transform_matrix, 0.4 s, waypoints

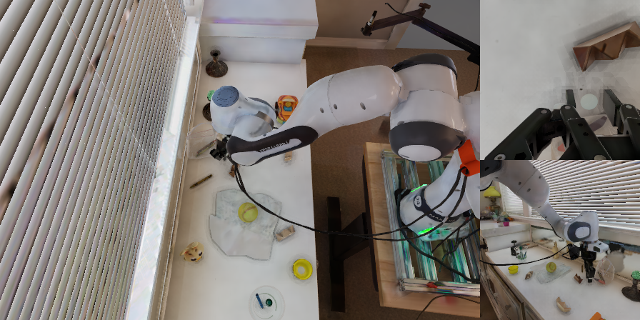R 669 -141 22, 3 -4 -100, 65 76 -1, 36. Camera 580 365 989, 4 -45 -89, -100 -9 0
matrix: -0.757 0.653 0.028 0.669 0.651 0.757 -0.043 -0.141 -0.050 -0.014 -0.999 0.022; gripper: 0.036

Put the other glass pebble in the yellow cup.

matrix: -0.761 0.647 0.049 0.674 0.646 0.762 -0.044 -0.142 -0.066 -0.002 -0.998 0.017
